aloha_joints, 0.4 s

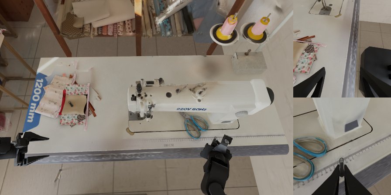R joints -13 69 19 -107 -68 -48 41, 554 -520 41, 70 -33 -63, -43 -90 0, 8. L joints 51 -50 -42 100 85 -41 -63, 528 156 118, 15 -77 -62, -98 -19 0, 61. Torso joints 160. Base. Camera 425 -200 827, 40 -3 -92, -2 -100 3
[0.883, -0.881, -0.727, 1.738, 1.476, -0.719, -1.099, 0.61, -0.234, 1.206, 0.331, -1.865, -1.184, -0.837, 0.715, 0.08, 0.160, 0.000, 0.000, 0.000]

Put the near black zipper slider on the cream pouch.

[0.883, -0.881, -0.727, 1.738, 1.476, -0.719, -1.099, 0.62, -0.313, 1.177, 0.435, -1.979, -1.090, -0.886, 0.790, 0.00, 0.160, 0.000, 0.000, 0.000]
